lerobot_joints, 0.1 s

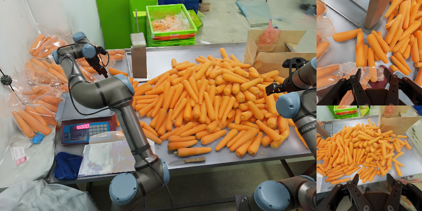R joints -73 -54 -112 -77 83 14, 375 -360 419, 49 0 -87, 2 -100 0, 88. L joints -57 -142 -39 -96 75 75, 778 567 165, 6 -30 -95, -66 -73 19, 74. Camera -358 134 1091, 69 4 -73, 5 -100 0
{"right_j1.pos": -72.8, "right_j2.pos": -53.9, "right_j3.pos": -111.8, "right_j4.pos": -77.2, "right_j5.pos": 83.1, "right_j6.pos": 13.9, "right_grip.pos": 100, "left_j1.pos": -56.6, "left_j2.pos": -141.9, "left_j3.pos": -38.6, "left_j4.pos": -95.9, "left_j5.pos": 75.0, "left_j6.pos": 74.8, "left_grip.pos": 84}

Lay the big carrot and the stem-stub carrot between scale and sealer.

{"right_j1.pos": -72.8, "right_j2.pos": -53.9, "right_j3.pos": -111.8, "right_j4.pos": -77.2, "right_j5.pos": 83.1, "right_j6.pos": 13.9, "right_grip.pos": 100, "left_j1.pos": -56.3, "left_j2.pos": -136.9, "left_j3.pos": -43.7, "left_j4.pos": -95.7, "left_j5.pos": 75.4, "left_j6.pos": 75.1, "left_grip.pos": 100}
